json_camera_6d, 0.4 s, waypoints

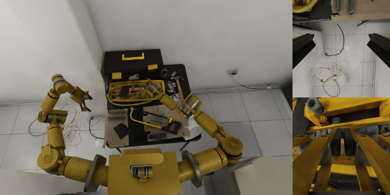R -88 -23 1505, -29 0 96, 95 10 29, 5. L -423 61 1286, 22 44 87, 3 89 -46, 90. Camera 1358, -1 -46 -89
{"right": {"position": [-0.088, -0.023, 1.505], "rotation": [0.098, -0.995, 0.032, 0.951, 0.103, 0.293], "gripper": 0.005}, "left": {"position": [-0.423, 0.061, 1.286], "rotation": [0.974, -0.131, -0.183, 0.032, 0.887, -0.461], "gripper": 0.090}}

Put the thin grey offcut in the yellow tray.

{"right": {"position": [-0.088, -0.021, 1.508], "rotation": [0.091, -0.995, 0.038, 0.952, 0.098, 0.290], "gripper": 0.019}, "left": {"position": [-0.420, 0.061, 1.287], "rotation": [0.975, -0.131, -0.180, 0.033, 0.885, -0.464], "gripper": 0.091}}
